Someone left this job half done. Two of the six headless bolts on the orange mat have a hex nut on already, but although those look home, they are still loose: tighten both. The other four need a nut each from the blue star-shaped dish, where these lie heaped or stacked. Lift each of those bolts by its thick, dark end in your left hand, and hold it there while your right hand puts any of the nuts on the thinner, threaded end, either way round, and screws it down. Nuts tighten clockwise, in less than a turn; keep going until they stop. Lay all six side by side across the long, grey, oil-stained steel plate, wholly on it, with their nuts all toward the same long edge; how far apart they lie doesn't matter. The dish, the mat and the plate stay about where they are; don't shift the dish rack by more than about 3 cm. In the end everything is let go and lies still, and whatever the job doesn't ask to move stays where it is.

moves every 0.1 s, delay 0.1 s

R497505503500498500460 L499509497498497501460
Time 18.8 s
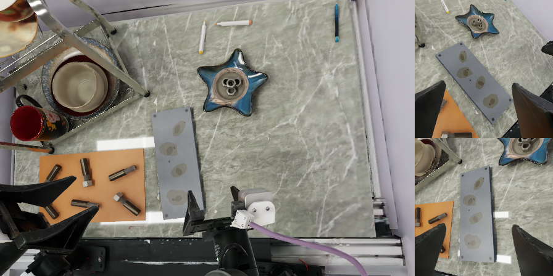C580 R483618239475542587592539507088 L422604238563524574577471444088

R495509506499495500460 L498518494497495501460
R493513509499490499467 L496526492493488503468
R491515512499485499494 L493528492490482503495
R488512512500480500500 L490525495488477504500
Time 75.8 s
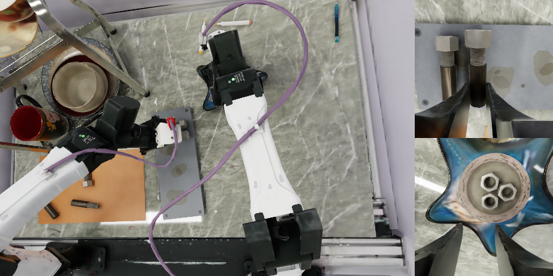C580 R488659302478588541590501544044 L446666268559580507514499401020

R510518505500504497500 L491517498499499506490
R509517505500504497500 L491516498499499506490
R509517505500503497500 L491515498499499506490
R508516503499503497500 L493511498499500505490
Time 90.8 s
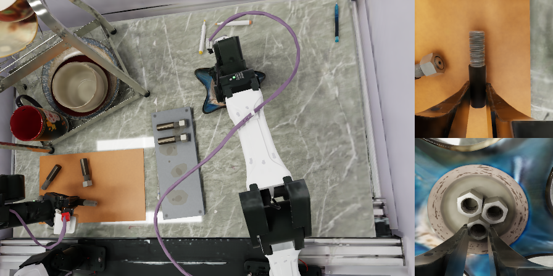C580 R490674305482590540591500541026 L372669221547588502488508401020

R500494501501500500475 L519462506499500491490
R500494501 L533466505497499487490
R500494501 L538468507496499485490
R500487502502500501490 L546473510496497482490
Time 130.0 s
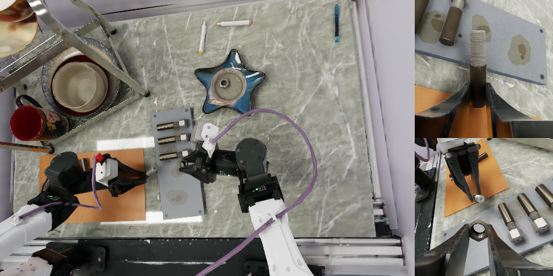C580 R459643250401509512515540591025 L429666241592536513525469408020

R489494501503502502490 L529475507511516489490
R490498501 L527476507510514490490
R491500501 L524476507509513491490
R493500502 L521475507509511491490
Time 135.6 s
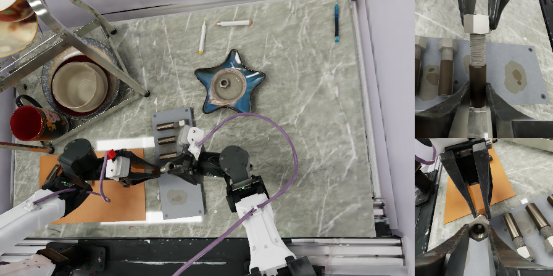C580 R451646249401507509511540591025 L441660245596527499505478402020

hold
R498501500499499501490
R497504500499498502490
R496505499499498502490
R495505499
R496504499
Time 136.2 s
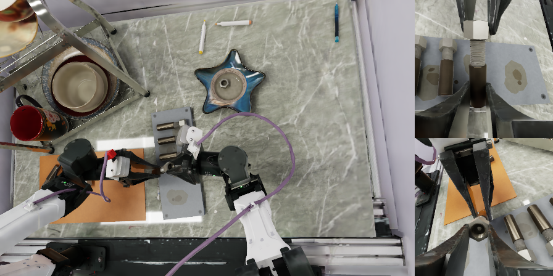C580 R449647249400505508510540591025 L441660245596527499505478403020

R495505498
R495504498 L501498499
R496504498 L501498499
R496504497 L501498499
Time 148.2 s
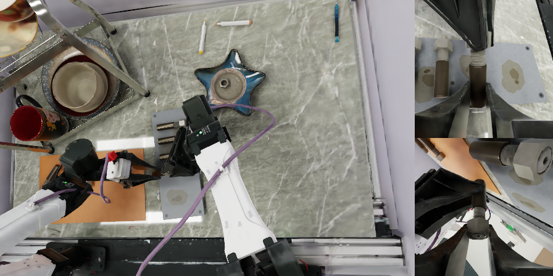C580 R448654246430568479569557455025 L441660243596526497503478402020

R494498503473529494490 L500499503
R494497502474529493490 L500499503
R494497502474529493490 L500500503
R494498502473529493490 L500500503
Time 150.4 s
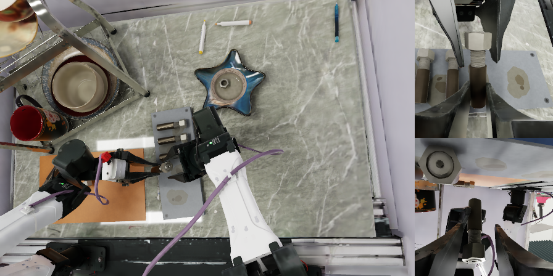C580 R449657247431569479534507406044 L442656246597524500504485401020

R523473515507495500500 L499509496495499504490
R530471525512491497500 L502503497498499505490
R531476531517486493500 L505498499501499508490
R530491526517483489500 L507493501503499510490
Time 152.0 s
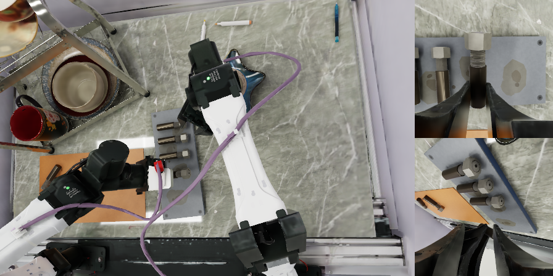C580 R465650276461592500585535460039 L450658242571570501509492401020

R529512531519482483500 L493514507507497519490
R528511534520482483500 L493511508507497517490
R528510536521482483500 L493512509506497512490
R527510539522481484500 L494513509505497508490
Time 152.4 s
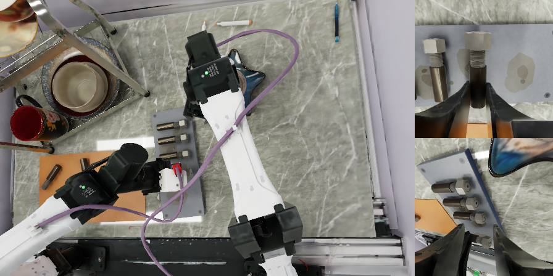C580 R471652282471595509594530482039 L449664242557582503510496401020

R526509541523481484500 L496513508505498504490
R525508544524481485500 L497512508504498502490
R524508545524482485500 L498511507504499501490
R525510545524482485500 L498512506504499501490
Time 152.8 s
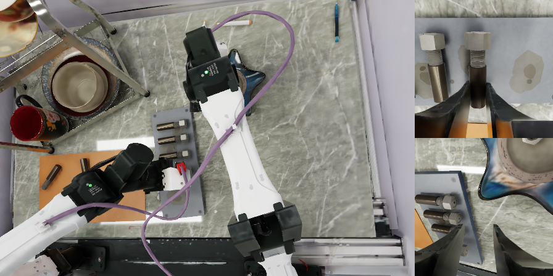C580 R474654290477595521597522506039 L448667242553585504511498401020

R526511544524483485500 L498509506504499501490
R527508545525483485500 L498506506504499501490
R523499539522488489500 L499504506504499500490
R521492539520492492500 L499503506504499500490
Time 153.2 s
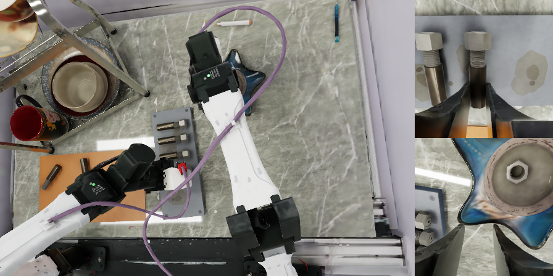C580 R478662297482593531596510527039 L448669242553585504511498401020

R518488538518495494500 L499503505503498500490
R518489535517497495500 L499503505503498500490
R518493531514498495500 L499502504
R517496527512499495500 L499501503
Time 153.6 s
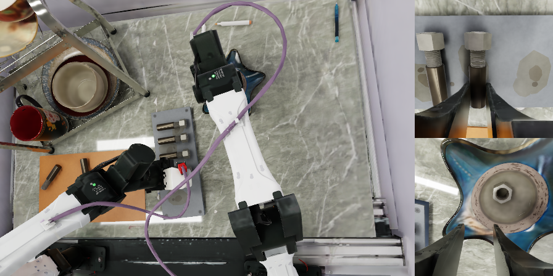C580 R480663303482590539593503536039 L447669243553585506511500401020

R515495523510501496500 L500500502
R513498519508502497500
R512502516506503497500
R512506514505503498500
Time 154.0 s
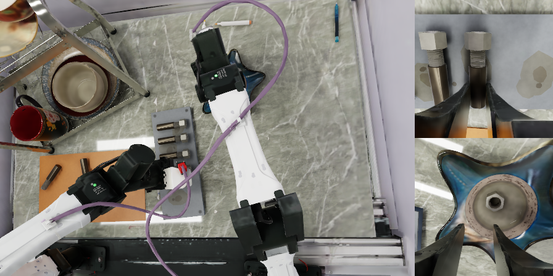C580 R481662306481588543592500539039 L447670244552585508512501401020

R513508513505504498500
R513508513505504498500
R512505513505504498500
R511499515506504498500
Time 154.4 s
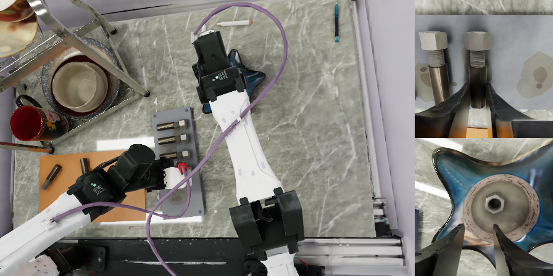C580 R482665306482588543592500539039 L447670244553585508512501401020

R511498514506504498500
R511499513505504498500
R511499511504503498500
R508499508503502498500
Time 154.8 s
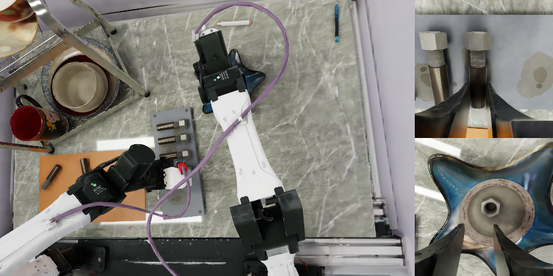C580 R483665308483587546593499538039 L447670244553585508512501401020

R504499505
hold
R498501500
R497501499
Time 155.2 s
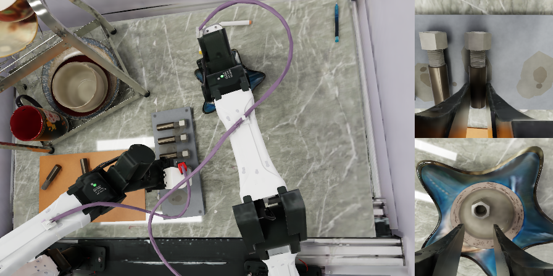C580 R485664310485586548593496536039 L447670244553585508512501401020

R497501499
R498501500
hold
L500499500500501500519
L500499500500501500519
R499498500 L500499500500501500518
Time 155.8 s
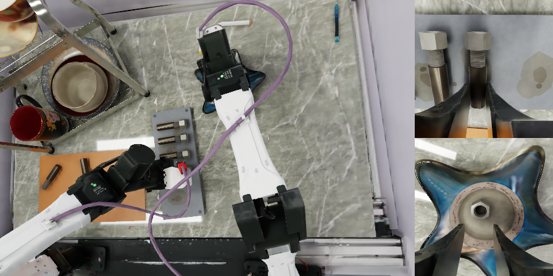C580 R485665309485587548593496536039 L447670244552585508513501401028

R499497500
R499498500
R499497500
R500498500
L500497500
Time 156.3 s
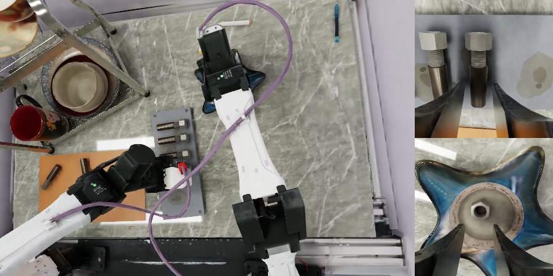C580 R485665310485586548593496536039 L447670244553585508512501401038

L499495500
L498487500
L496479499
L491464498497495501500
L487453497495489502500
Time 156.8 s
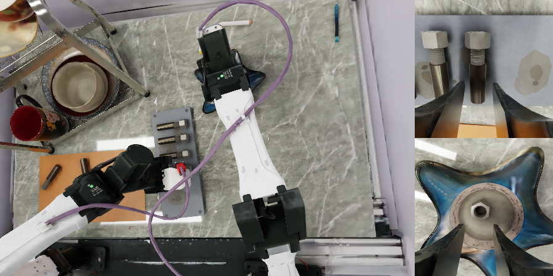C580 R485665310485586548593496536039 L447667243553584508512501401038

L474457495491482503500
L461467493488477505500
L459485493488479507500
L460496493486477508500
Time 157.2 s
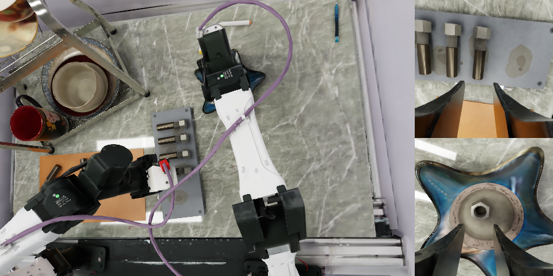C580 R485665310485586548593496536039 L443652243555583511524498403038

L464503492485475508500
L463505492484472508500
L462505493484469507500
L461507491484468507500
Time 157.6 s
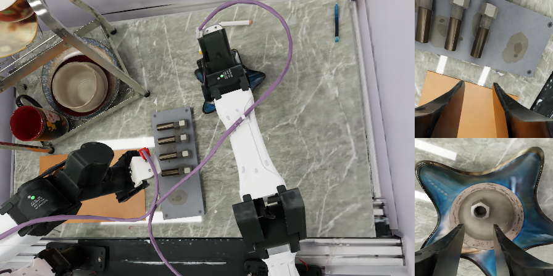C580 R485665310485586548593496536039 L435649241551585512543488410038

L461509490484468507500
L462510490484468507500
L462510491484468507500
L462510491484468507500
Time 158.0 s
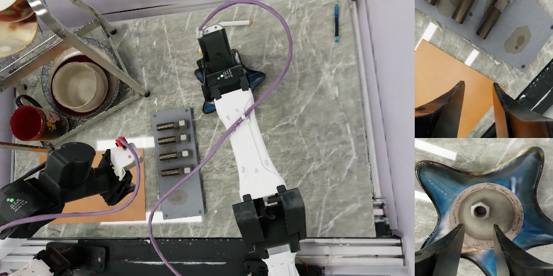C580 R485665310485586548593496536039 L427648240546587515565478427038

L462511490484468507500
L463511490484468507500
L463511489484468507500
L463511489484468506500
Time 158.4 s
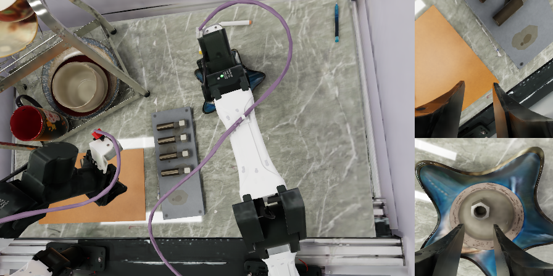C580 R485665310485586548593496536039 L419647238541590517582472450038

L463511489484468506500
L463511488484468506500
L464510488484468506500
L464510487484468506500
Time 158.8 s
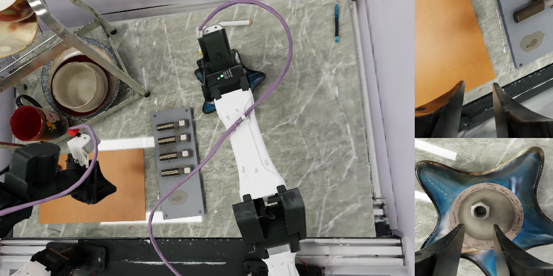C580 R485665310485586548593496536039 L410647237536591518592468478038

L464510487484468506500
L465510486484468505500
L465511486484469505500
L465511485484469505500
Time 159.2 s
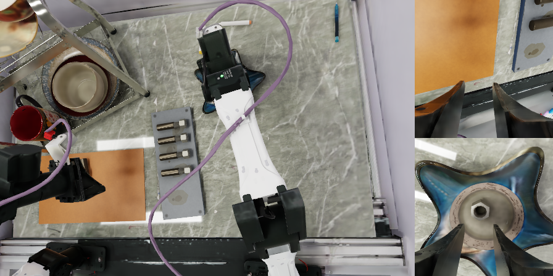C580 R485665310485586548593496536039 L402647236532593519594466508038

L465511485484469505500
L466511485483469505500
L466510484483469504500
L466510484483469504500
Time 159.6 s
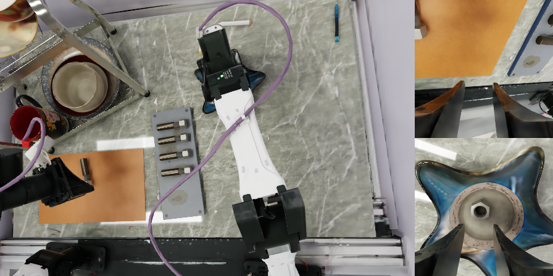C580 R485665310485586548593496536039 L394647234527594518587468537038

L467510483483469504500
L468510482483469504500
L468510482483469503500
L468511481483469503500
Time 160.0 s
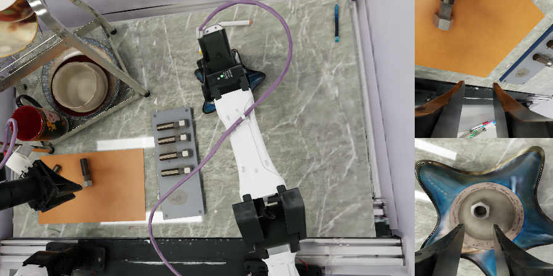C580 R485665310485586548593496536039 L385647233523596517572471563038

L468510481482470503500
L470510481482470503500
L470510481482470502500
L470510481482470502500
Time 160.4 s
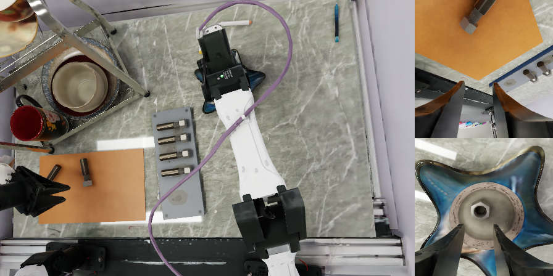C580 R485665310485586548593496536039 L377647231520597515551477583038

L470509481482470502500
L471510481482470501500
L472509482482470501500
L472510483482470500500
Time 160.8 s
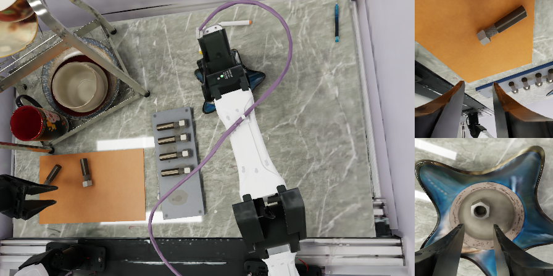C580 R485665310485586548593496536039 L368647230516598513525483595038

L472510485482470500500
L472510487482469500500
L472509490482469500500
L472508494483469500500
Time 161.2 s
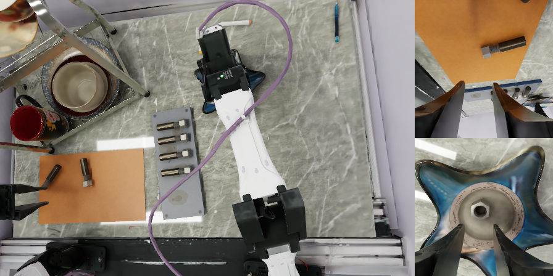C580 R485665310485586548593496536039 L360649228514598510497491600038

L472508497483469500500
L474510500483469500500
L476511501483469500500
L479513507483469499500
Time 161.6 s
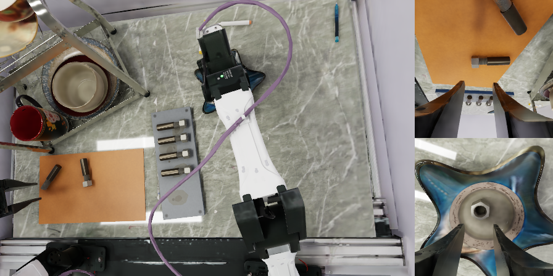C580 R485665310485586548593496536039 L353650230514599506469499595038

L480515511483468500500
L481520518484468500500
L483523519485470500500
L486521517487475501500
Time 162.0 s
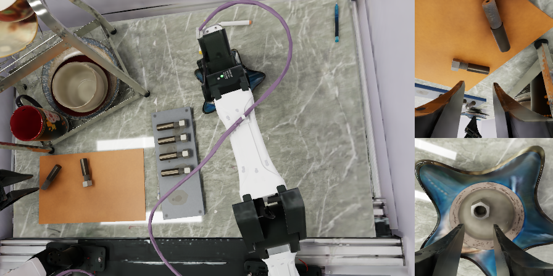C580 R485665310485586548593496536039 L348653236515599501445508583038

L489523511488479502500
L492523506489483502500
L493523502490486502500
L494523499490489501500
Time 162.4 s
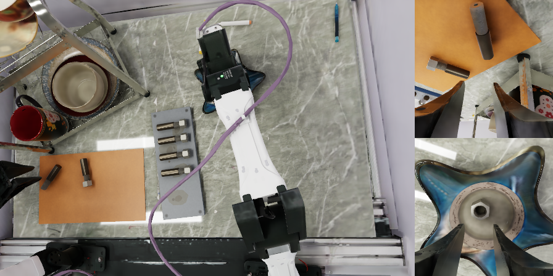C580 R485665310485586548593496536039 L345657241516599499430512571038

L495523496490491501500
L497523493490492501500
L498523491489493500500
L499523489489493500500
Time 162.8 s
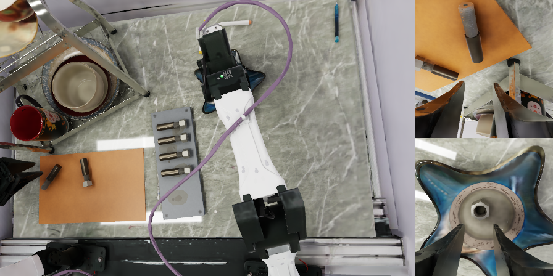C580 R485665310485586548593496536039 L344660244515599500425511565038

L500524489488493500500
L501522487489495500500
L501519486489497500500
L501517485489498499500
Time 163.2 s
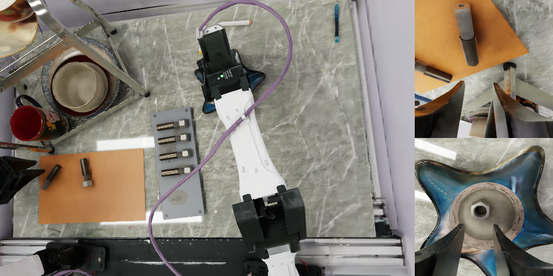C580 R485665310485586548593496536039 L343662245515599500422512561038

L501516484489498499500
L501516484489498499500
L501515484490498499500
L502513485491499499500
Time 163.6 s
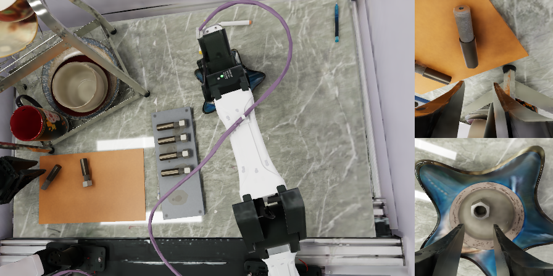C580 R485665310485586548593496536039 L343663245515599498421513561038

L502508488493499499500
L502503493496500500500
L502500495
L502499496
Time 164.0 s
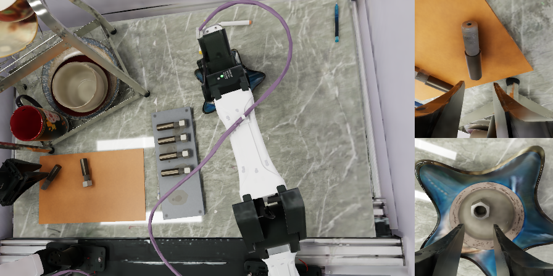C580 R485665310485586548593496536039 L343666242515599492421517559038

L502499497
L502499499
hold
hold
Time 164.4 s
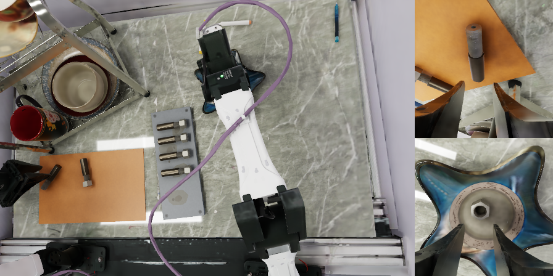C580 R485665310485586548593496536039 L343666241516598491421518559038

hold
L503505501499499499500
L505511501
L505513501498498499500
L504515501
L500514505500498500500
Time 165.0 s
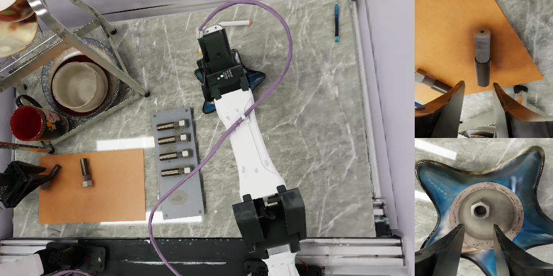C580 R485665310485586548593496536039 L346668240517598488421521558038

L499512506
L498512507
L498512506
L498510506
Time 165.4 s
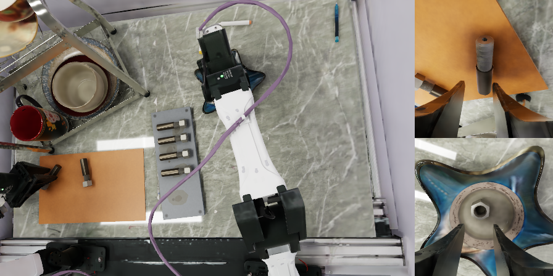C580 R485665310485586548593496536039 L346671239518597486421523557038

L498510507
L498509507
L498508507
L498506507
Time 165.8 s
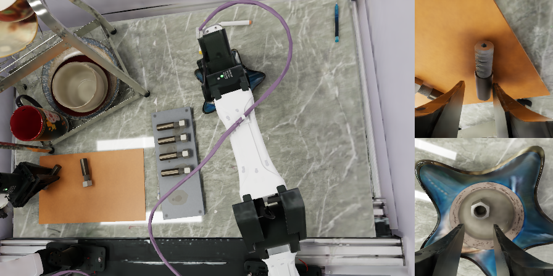C580 R485665310485586548593496536039 L347673239518597487421522557038

L497504507
L497503507
L498503506
L498503506
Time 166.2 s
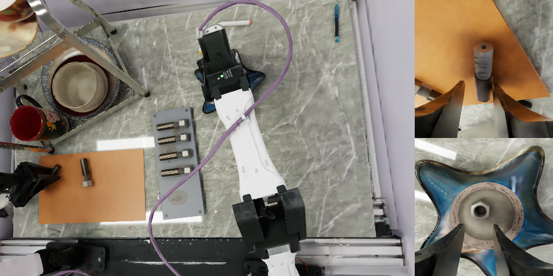C580 R485665310485586548593496536039 L347674239518598487421522557038

L498503506
L499502504
L499501503
L499501502
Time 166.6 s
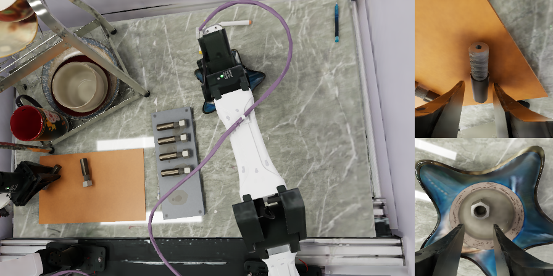C580 R485665310485586548593496536039 L346674240517598488420521557038

L499501502500500500462
L499501502500500500462
L500500501500500500475
L500499500500500500481
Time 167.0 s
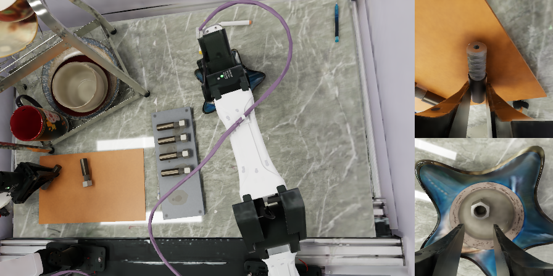C580 R485665310485586548593496536039 L346675240517598488420521557020

L500499500500500500481
L500499500500500500481
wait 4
L501490499
L501480497
L504460489
L507441480
L514441471
L522450462
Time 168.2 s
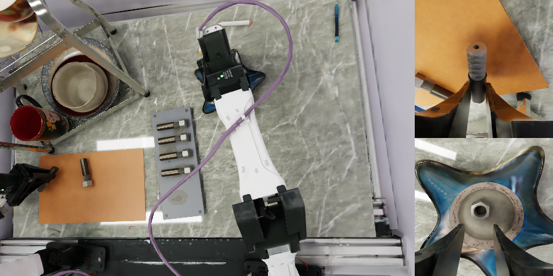C580 R485665310485586548593496536039 L347668239517598488420520557020

L530466455
L539482455495504497490
L546489461495508497490
L540492472496509497490
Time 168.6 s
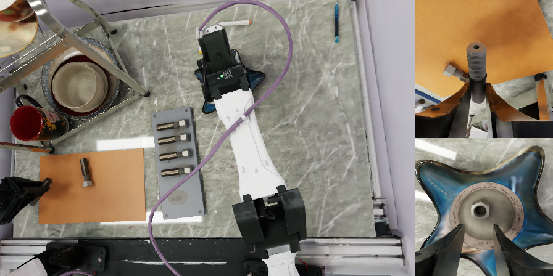C580 R485665310485586548593496536039 L354658230515598490421518559020

L532494479498513498490
L525494483498517498490
L523496485498522498490
L524496484499527499490
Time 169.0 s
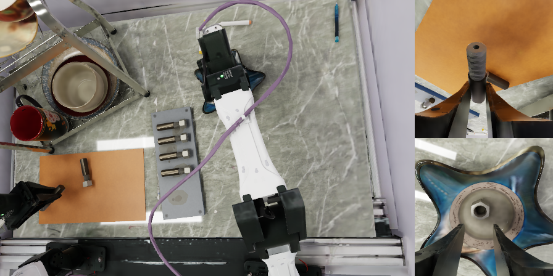C580 R485665310485586548593496536039 L364657227514598487430519569020

L523496483499529499490
L522496482498529499490
L521495482498529500490
L520495483498530500490
